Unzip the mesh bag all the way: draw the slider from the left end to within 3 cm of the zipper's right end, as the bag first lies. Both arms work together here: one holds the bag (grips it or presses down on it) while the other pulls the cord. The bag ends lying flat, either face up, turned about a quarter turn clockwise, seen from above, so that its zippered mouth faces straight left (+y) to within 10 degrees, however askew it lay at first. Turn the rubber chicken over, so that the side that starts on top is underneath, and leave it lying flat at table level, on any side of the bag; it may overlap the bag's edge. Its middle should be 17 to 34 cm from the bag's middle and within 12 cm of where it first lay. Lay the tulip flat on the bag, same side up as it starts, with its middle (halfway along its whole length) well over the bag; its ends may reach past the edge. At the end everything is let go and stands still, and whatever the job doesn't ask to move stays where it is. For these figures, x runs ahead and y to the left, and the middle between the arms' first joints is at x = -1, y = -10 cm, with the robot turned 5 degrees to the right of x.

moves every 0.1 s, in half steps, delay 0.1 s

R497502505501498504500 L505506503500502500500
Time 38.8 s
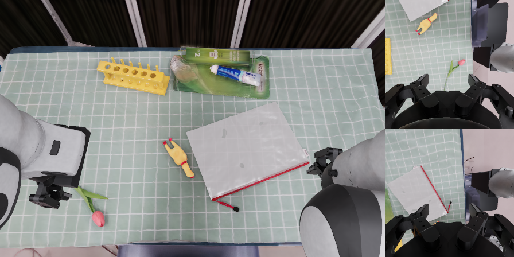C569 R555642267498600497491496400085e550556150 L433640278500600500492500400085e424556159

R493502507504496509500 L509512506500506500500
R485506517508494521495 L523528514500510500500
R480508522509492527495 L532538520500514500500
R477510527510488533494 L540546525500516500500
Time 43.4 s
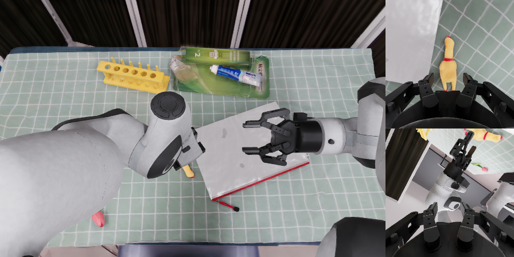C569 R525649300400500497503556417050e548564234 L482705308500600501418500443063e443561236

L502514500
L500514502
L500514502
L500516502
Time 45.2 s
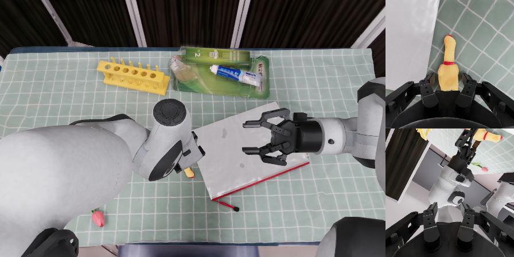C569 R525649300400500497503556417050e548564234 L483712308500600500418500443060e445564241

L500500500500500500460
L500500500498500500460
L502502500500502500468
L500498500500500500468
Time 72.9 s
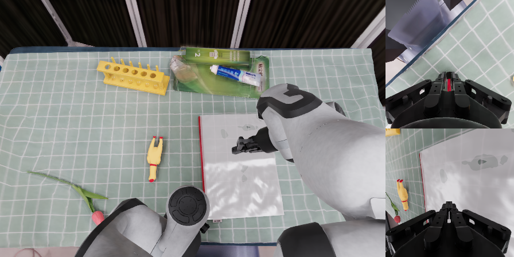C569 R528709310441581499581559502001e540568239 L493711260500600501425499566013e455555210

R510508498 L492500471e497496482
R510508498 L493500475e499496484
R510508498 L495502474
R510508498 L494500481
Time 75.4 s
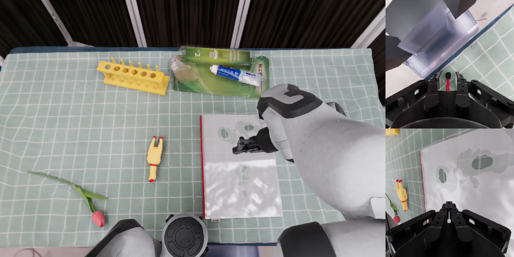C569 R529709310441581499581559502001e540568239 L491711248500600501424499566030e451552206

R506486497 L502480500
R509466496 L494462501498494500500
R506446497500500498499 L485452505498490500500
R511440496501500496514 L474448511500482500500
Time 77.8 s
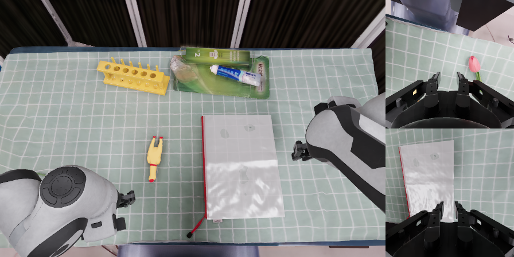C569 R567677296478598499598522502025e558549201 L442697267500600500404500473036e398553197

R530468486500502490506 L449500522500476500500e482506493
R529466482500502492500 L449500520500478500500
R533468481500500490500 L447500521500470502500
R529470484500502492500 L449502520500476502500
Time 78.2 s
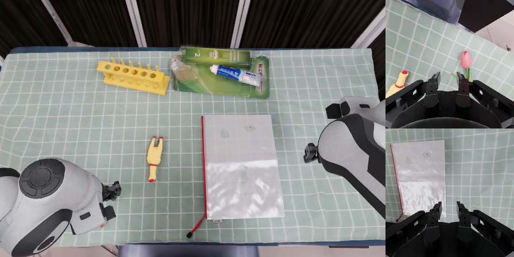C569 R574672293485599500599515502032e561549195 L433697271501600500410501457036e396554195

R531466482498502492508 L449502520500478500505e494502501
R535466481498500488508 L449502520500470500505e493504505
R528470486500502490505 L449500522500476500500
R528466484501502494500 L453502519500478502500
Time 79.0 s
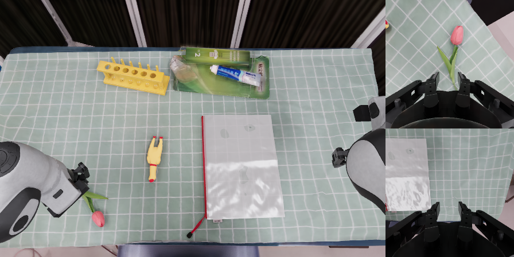C569 R588662288500600500600500502040e563549183 L411698279500600500434501425041e397553198

R499494496 L480514510500488502500e510498529
R500492498 L484510511500490500500e504500522
R502492498 L483508507500492500500
R502492498 L487504507
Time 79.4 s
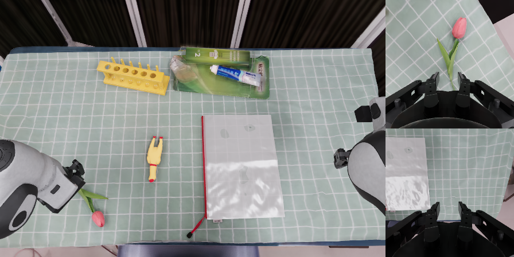C569 R589661287501600500600499502040e563549182 L408700280500600500439500420041e398553202

R499492496 L489504506500494502500
R497492496 L489506508500492500500
R498494498 L485506509500492500500
L489504506
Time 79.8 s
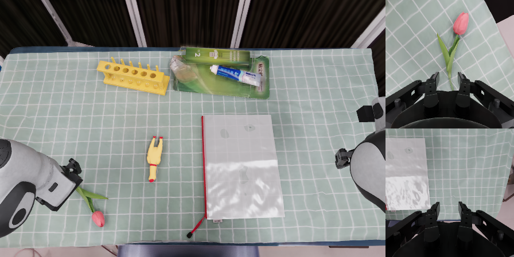C569 R589661287501600500600499502040e563549182 L405701281500600500444500417041e400553205

L494502503
hold
hold
L498500502
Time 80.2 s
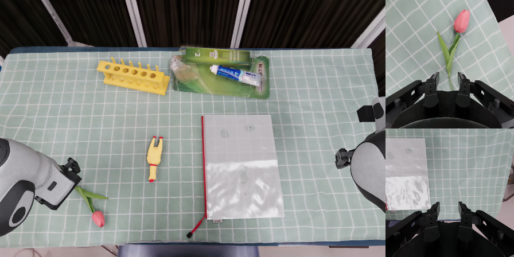C569 R589660287501600500600499502040e563549181 L404702281501600500445501417041e400553206

L496500503
hold
hold
hold
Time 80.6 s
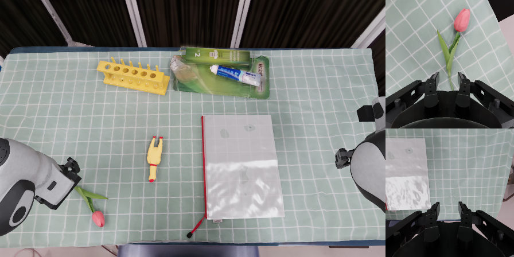C569 R589660287501600500600499502040e563549181 L404702282500600500445500416041e400553207

hold
L502506500500494500500
L502510500500490500500
L504510499500492502500
L504510497500494502500
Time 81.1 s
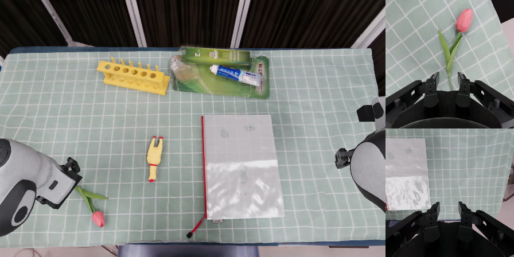C569 R589660287501600500600499502040e563549181 L404703282500600500448500414041e401553208

L502512498500494500500
L502512498
L500514500
L500514502
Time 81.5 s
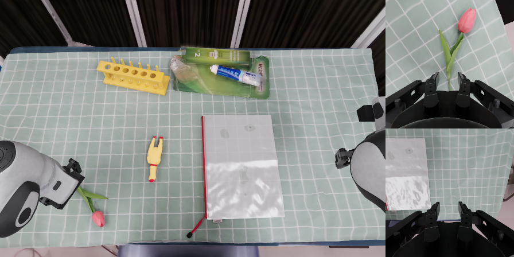C569 R589660287501600500600499502040e563549181 L404705281500600500451500413041e402553211

L502514502
L502514502
L500514500
L500514500
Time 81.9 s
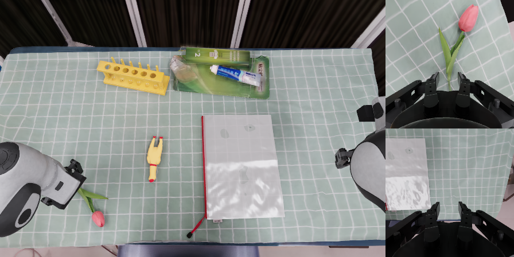C569 R589660287501600500600499502040e563549181 L404708281500600500451500413041e400555214

L500514500
L500514500
L502510500
hold
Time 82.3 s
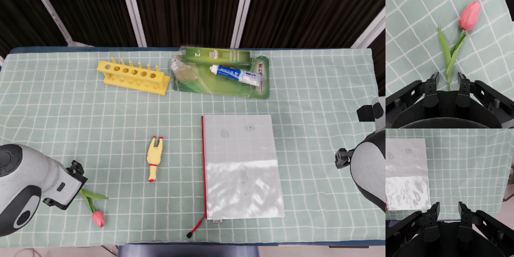C569 R589660287501600500600499502040e563549181 L404710281500600500451500413041e398556216

hold
hold
hold
L502500500500498500460
L502500500500498500460
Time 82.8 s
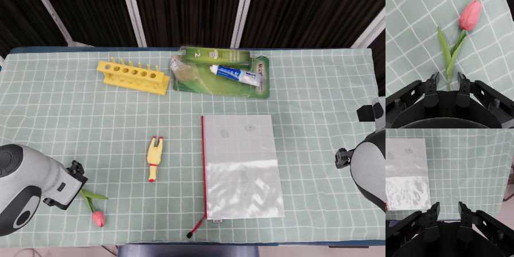C569 R589660287501600500600499502040e563549181 L404711281500600500451500413039e397556216

L500500500500500500463
L500500500500500500473
L500500500500500500482
L500500500500500500484
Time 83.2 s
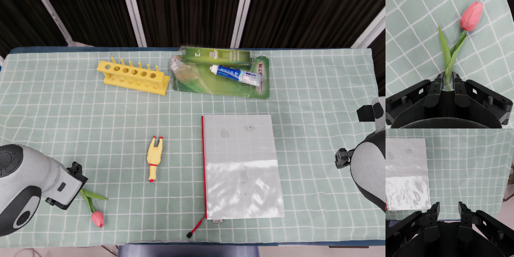C569 R589660287501600500600499502040e563549181 L404711281500600500452500412016e397556216

L506482501500500500484
L510464500500500500484
L511438496
L515424493
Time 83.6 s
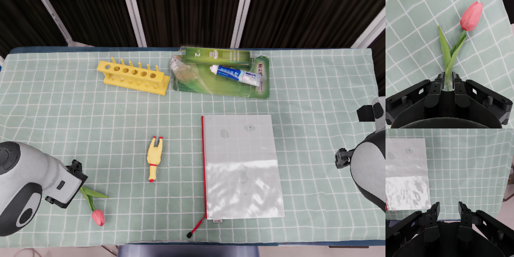C569 R589660287501600500600499502040e563549181 L406707282500600501452501412016e400555214

L516434497e471496406
L510438500e458502410
L500456500e474502440
L500486498
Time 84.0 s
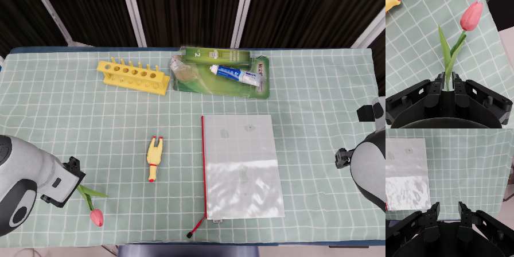C569 R589660287501600500600499502040e563549181 L408696282500600501452501412016e400553201

L503508495
L504504499
hold
hold
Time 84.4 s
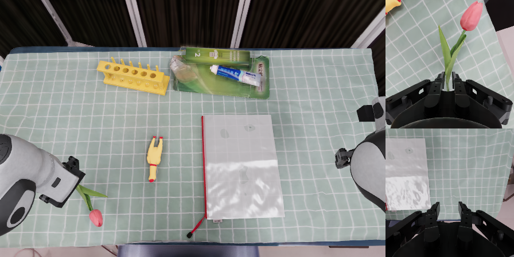C569 R589660287501600500600499502040e563549181 L408696282499600501451500413016e399553198

hold
hold
L509500502
L517500503498504500490
L538500507500508500490
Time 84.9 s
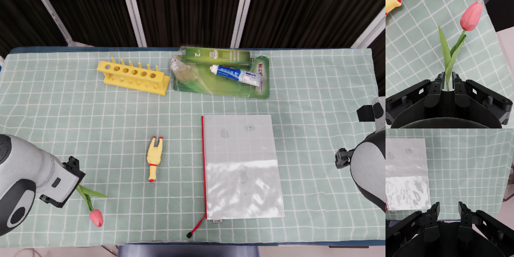C569 R589660287501600500600499502040e563549181 L409696282500600500451500413016e400553199

L549500509500508500490
L561500510500510500490
L567502511498512502490
L572502514500512502490
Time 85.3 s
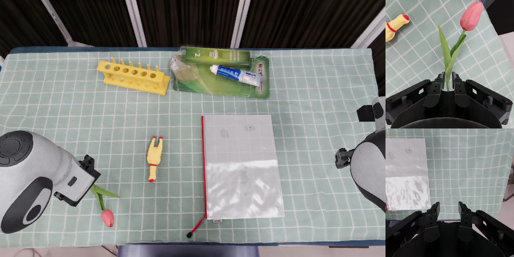C569 R589660287501600500600499502040e563549181 L420696283500600500445500417016e401552202

L547502511500506502490e511500524
L545500510500506500490e506502521
L551500510500510500490
L572500514500514500490
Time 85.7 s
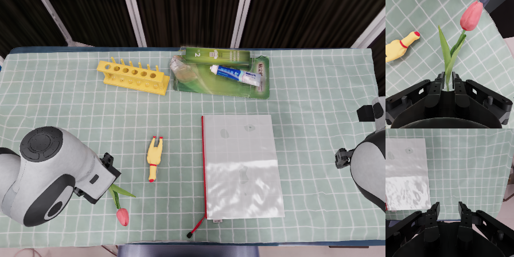C569 R589660287501600500600499502040e563549181 L430696285500600500440500420016e404552207

L551502510500508502490
L543502512500508500490
L551500510500510500490
L574500514500512500490
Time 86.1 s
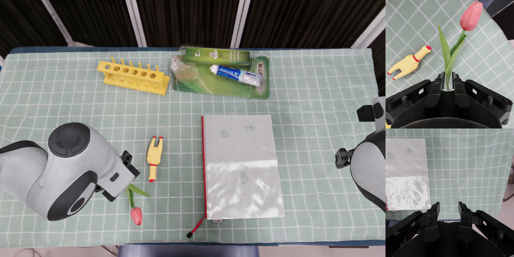C569 R589660287501600500600499502040e563549181 L441696287500600500434500425016e410551211

L551500512501508504490e539498521
L543502512500508500490e534500518
L549502511500510498490
L572500514500512500490
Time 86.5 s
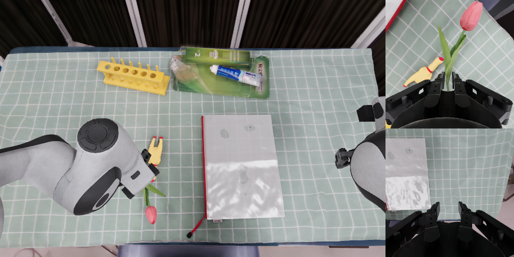C569 R589660287501600500600499502040e563549181 L455696289500600500428500431016e419551216

L553500512503508504490
L547500513502508500490
L549502513500510498490
L570500515500512500490
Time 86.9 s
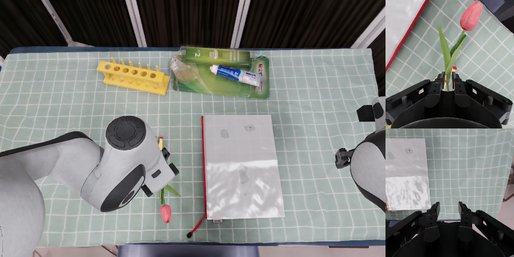C569 R589660287501600500600499502040e563549181 L467696291500600500423500437016e426552219

L549498513500508502490
L545500513500508502490
L550502515500510500490
L574500514500512500490
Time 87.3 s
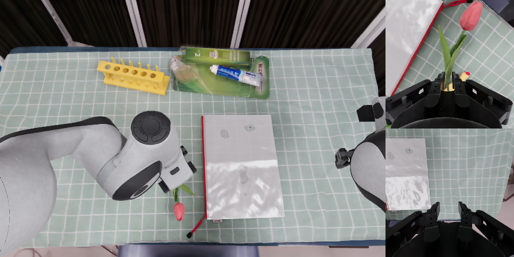C569 R589660287501600500600499502040e563549181 L477696293500600500419500442016e423554226

L549498513500508502490
L543500514500508502490
L554502514500512502490
L576500516500514500490
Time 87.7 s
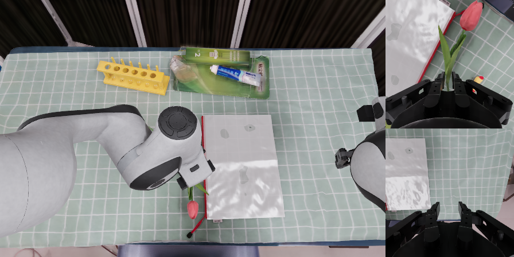C569 R589660287501600500600499502040e563549181 L490696295501600499414500449016e423558234

L551500512502506502490e521514524
L542502514502506502490e522514520
L551504512502512502490
L578502515500514500490
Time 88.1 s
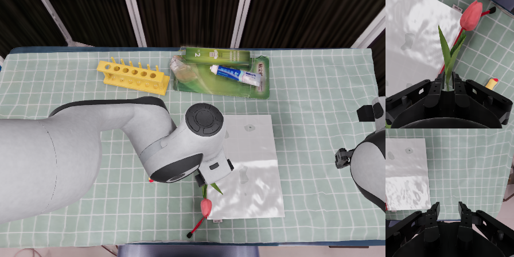C569 R589660287501600500600499502040e563549181 L502696296500600500410500456016e426562241

L550502515500506500490
L540512517502506500490
L547520513502512502490
L575528510500514500490
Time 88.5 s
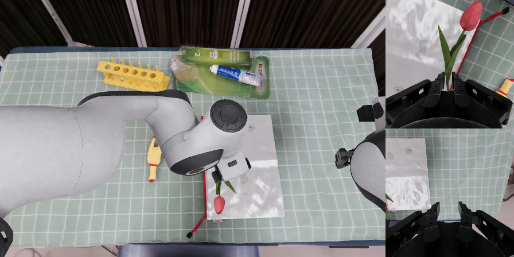C569 R589660287501600500600499502040e563549181 L513697298501600499407500462016e430568248

L551518510500508502490
L540516517502506502490
L546520515502510502490
L553530508502510500490
